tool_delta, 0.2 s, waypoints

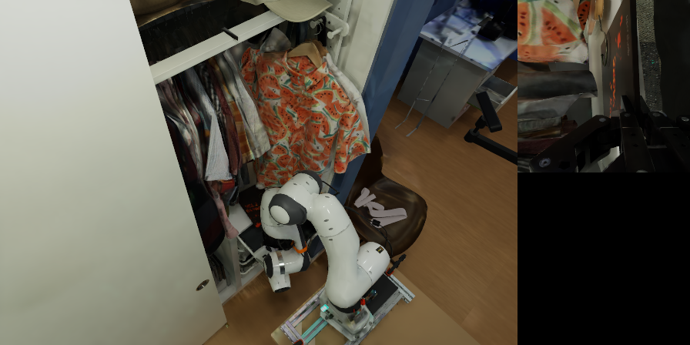R 24 1414 727, -22 13 97, 2 99 -13, 9. Camera 1409, 0 81 58, 100 0 0

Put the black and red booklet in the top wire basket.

R499505456504507500491
